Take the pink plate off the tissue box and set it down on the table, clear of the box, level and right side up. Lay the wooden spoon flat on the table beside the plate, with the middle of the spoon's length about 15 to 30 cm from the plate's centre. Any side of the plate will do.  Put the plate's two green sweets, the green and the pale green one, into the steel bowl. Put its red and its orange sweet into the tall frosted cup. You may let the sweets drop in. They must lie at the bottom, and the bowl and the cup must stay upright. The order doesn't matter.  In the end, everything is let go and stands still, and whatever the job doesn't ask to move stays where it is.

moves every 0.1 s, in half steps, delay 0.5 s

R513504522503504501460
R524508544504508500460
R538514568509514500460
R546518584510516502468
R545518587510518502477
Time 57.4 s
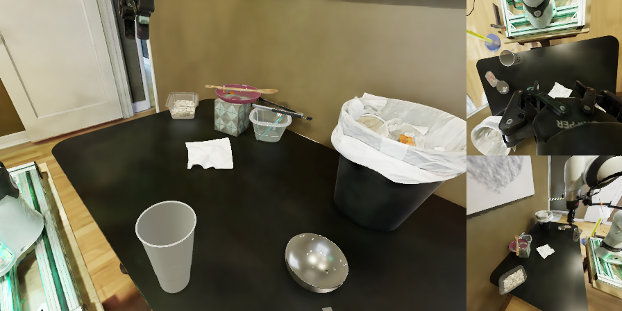C534 R449529392497598479442515580088e376440314

R547520591509518505486
R547520595511520504495
R549522599511520504500
R534514574508516503500
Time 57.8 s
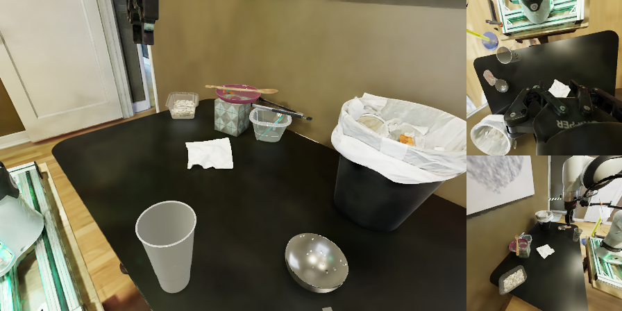C534 R452531396498598482445514582063e379439317

R534518574508516503500
R539518579510516502500
R543522588510518502500
R533516571508514503500
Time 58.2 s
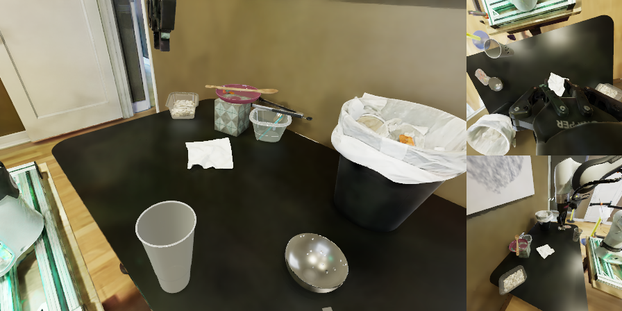C534 R458534408497599488451509587045e388438324

R536520574508516503500
R539522579509518500500
R545524587511518499500
R536518569507514501500
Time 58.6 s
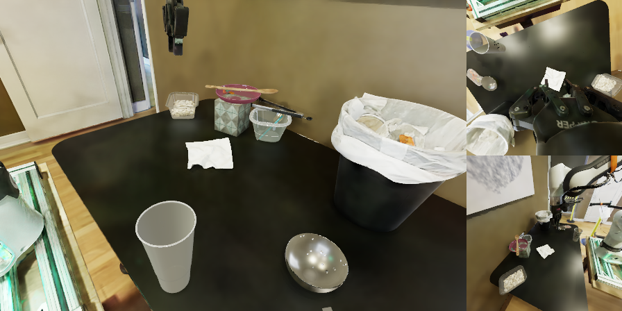C534 R464538417497600492457506590045e396437331

R539520570507514501500
R544522576509516500500
R549524585510518497500
R540520567506514499500
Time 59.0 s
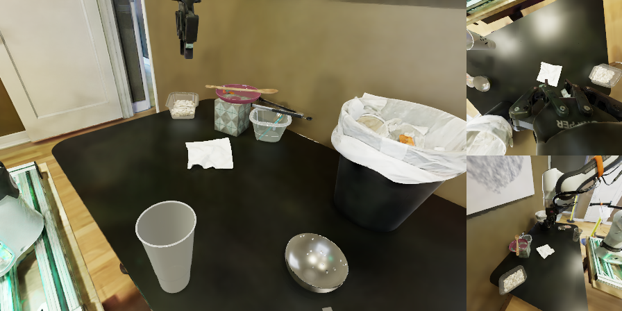C534 R469542427497600497463502593045e403439337

R541522569505514497500
R546524575505514497500
R551526586506516495500
R541520569504512496500
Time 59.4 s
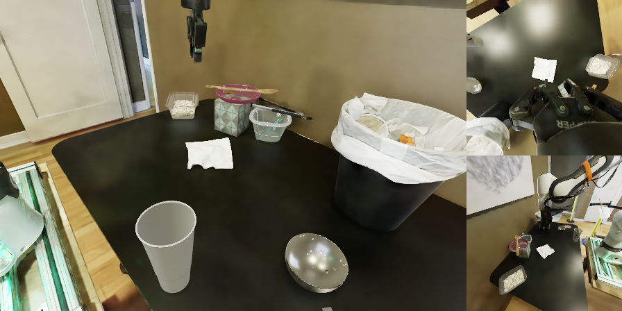C534 R474545437497600502469498595045e410441343

R542524571504514496500
R542524577506516495500
R550526587508516494500
R539520570504512496500
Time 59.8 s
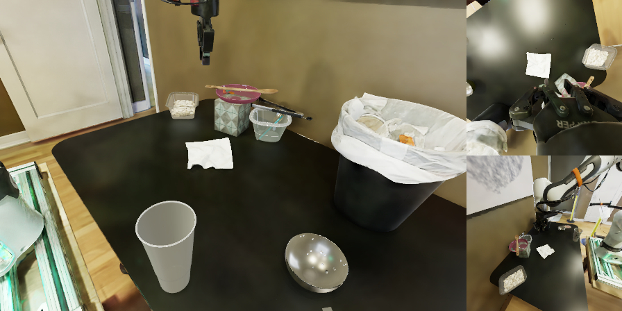C534 R479549446498600506476494597045e416444348

R543524573504512496500
R549526576506516495500
R556530586508518494500
R544524567504514494500
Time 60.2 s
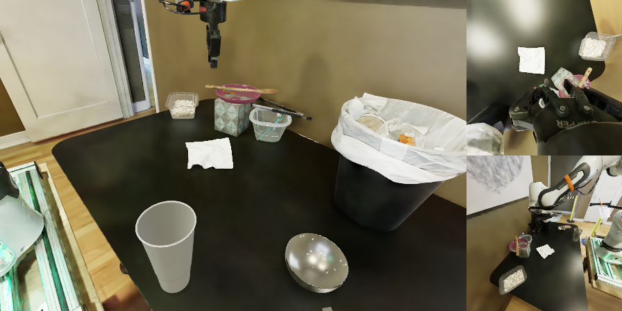C534 R484553455500600510482490598045e423448354

R546528571504514494500
R549528576505514493500
R556532586507516492500
R546526566505512493500
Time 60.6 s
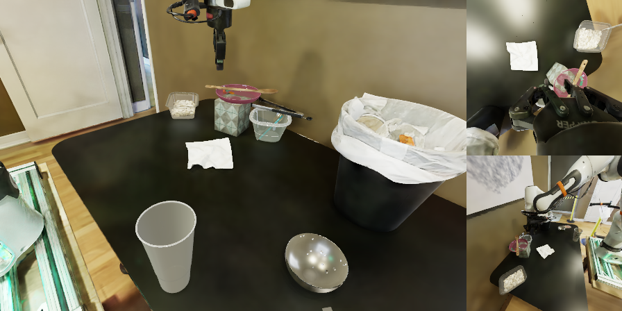C534 R489557465502599514488487598045e428453360

R548530570505514491500
R551532575505516491500
R553532581506516490500
R545526569505514491500
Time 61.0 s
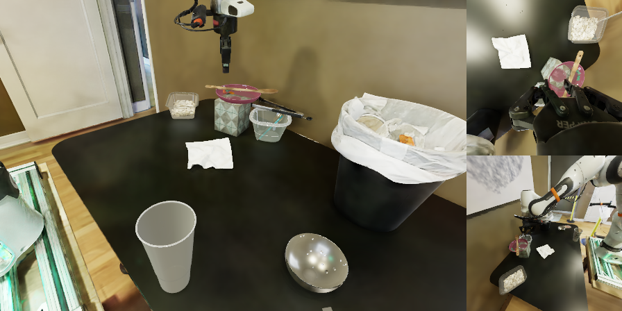C534 R494561474504598517494483598045e432459366

R542526562505512491500
R540524554503512492500
R538520550503510492500
R536516545503510492500
